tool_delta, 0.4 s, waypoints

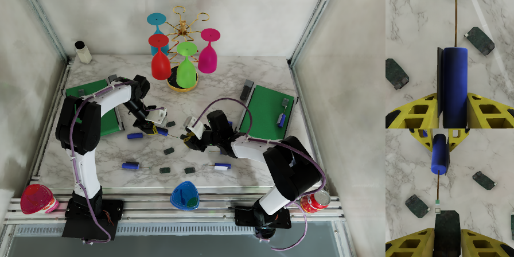R 5 871 452, -74 60 31, 39 0 92, 23. L -121 882 493, 48 85 -22, -35 -4 -93, 22. Camera 946, 3 87 49, 100 -3 0

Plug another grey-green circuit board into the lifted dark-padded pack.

R504500499500502499477 L504501499500503500478
